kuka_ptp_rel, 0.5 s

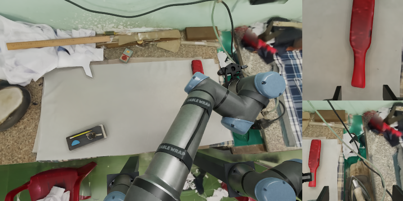R joints -73 -53 -112 -77 81 15, 376 -371 435, 50 -1 -87, -1 -100 1, 88. L joints -129 -109 -96 -57 98 -46, 431 -164 162, 19 3 -98, 13 -99 0, 60. Camera 268 184 850, 21 -6 -98, -8 -100 4

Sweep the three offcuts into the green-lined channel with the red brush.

END
